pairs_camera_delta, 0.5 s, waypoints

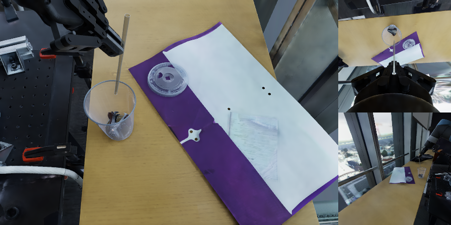R -82 -97 375, 49 41 77, 2 -89 46, 5. Camera 555, 2 -46 -89

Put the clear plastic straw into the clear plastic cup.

position x=-6 y=+17 z=+43 rotation rx=-0.1 ry=-0.1 rz=-0.1 grip=-5
